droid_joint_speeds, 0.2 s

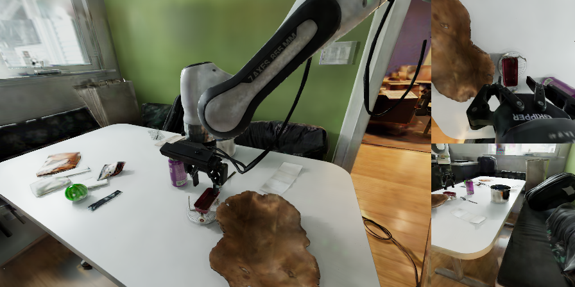R joints 19 42 10 -93 -10 136 103, 611 315 88, 0 0 -100, 94 33 -1, 70. Camera 245 564 447, 70 -56 -43, -63 -77 -3

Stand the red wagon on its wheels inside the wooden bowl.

[-0.02, 0.17, -0.01, 0.05, -0.05, 0.09, -0.15, 0.20]
